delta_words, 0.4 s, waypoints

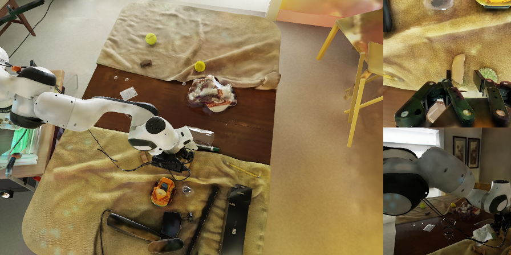R -29 1192 452, 29 96 0, -91 27 33, 44. Camera 1252, 0 89 46, 100 0 0

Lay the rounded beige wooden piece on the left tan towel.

R right 14 down 38 near 3 cw 1 close 1
